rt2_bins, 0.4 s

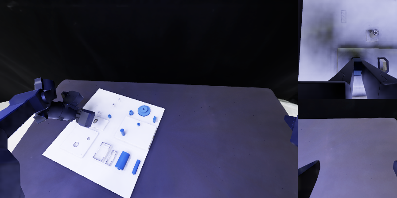R 354 -253 274, 77 -2 -64, -2 -100 0, 86. L 465 409 38, 41 -22 -89, -30 -95 10, 7. Camera 178 94 543, 62 6 -78, 8 -100 -2

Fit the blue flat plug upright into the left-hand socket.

0 128 128 128 128 128 128 0 127 125 123 139 115 127 255
